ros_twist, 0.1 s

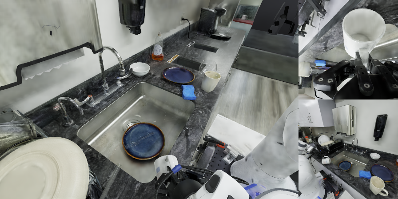R 244 246 98, 53 -53 -67, 71 71 0, 16. Camera 206 450 533, 43 -63 -65, -80 -60 5

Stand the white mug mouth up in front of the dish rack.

twist: {linear: {x: 0.014, y: -0.013, z: 0.059}, angular: {x: 0.33, y: 0.32, z: -0.09}}
gripper: {position: 0.000}
